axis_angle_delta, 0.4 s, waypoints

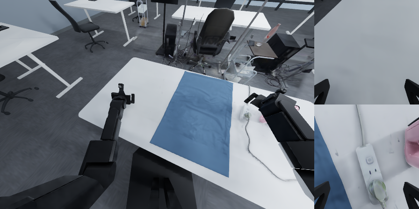R 485 -575 107, 33 -38 -87, -76 -65 -1, 99. L 606 266 72, 84 8 -54, 1 -99 -13, 100. Base. Camera 217 26 590, 51 1 -86, 1 -100 -1

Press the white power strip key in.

right position: -0.2 -0.2 -0.4; rotation: 0.46 0.81 0.36 0.7; gripper: 6.0
left position: 0.0 0.0 0.1; rotation: 0.35 0.50 0.79 0.2; gripper: 9.9
base: 0.0 0.0 0.1
